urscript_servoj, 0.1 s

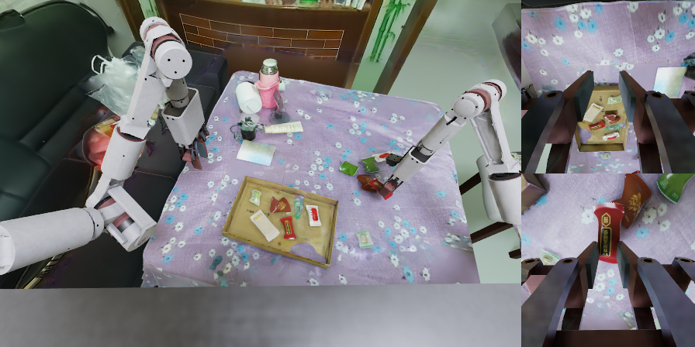R joints 137 -54 -115 -99 56 124 -9, 465 -379 91, 1 2 -100, 66 -75 0, 21. L joints -125 -103 132 -109 -24 141 -134, 498 145 198, 1 -1 -100, 95 -30 1, 30. Torso joints 502. Base. Head 0 57. Camera 117 1 716, 54 -2 -84, -1 -100 1
servoj([2.3912, -0.9456, -2.0013, -1.7348, 0.9723, 2.1721, -0.1590]) # right
rq_move(187) # right
servoj([-2.1876, -1.7997, 2.3098, -1.9021, -0.4178, 2.4539, -2.3337]) # left
rq_move(157) # left
set_torso([0.502])
set_base([0.000, 0.000, 0.0000])
set_head([0.0001, 1.0000])

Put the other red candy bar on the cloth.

servoj([2.2385, -0.8183, -1.9809, -1.7958, 1.0050, 2.0454, -0.1978]) # right
rq_move(201) # right
rq_move(156) # left
set_base([0.000, 0.000, 0.0012])
set_head([0.0000, 0.9986])
